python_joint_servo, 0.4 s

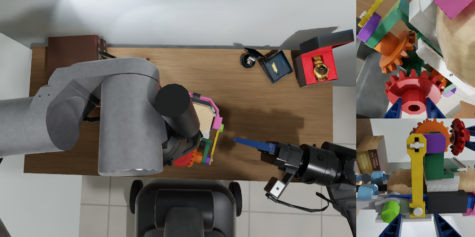R joints 10 -47 7 -100 -139 66 72, 278 -127 236, 27 96 0, 0 0 100, 31. L joints -97 51 -62 -110 115 88 -24, 248 20 328, -20 -14 -97, 50 -86 2, 22. Camera 292 5 858, 6 4 -100, 1 -100 -4
right.servo_j([0.173, -0.823, 0.117, -1.749, -2.433, 1.149, 1.255])
right.gripper.move(0.031)
left.servo_j([-1.696, 0.891, -1.085, -1.928, 2.003, 1.535, -0.420])
left.gripper.move(0.022)

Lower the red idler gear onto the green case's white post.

right.gripper.move(0.032)
left.servo_j([-1.685, 0.893, -1.090, -1.935, 1.993, 1.523, -0.415])
left.gripper.move(0.009)
